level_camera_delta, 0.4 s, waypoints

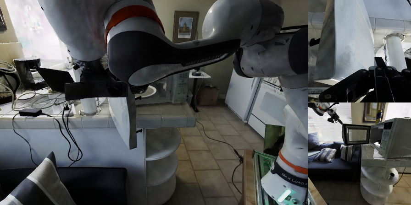R -156 172 482, -11 70 71, -99 1 -17, 0. Camera 767, 1 42 91, 100 -2 0

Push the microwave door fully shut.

R515509510505504502501
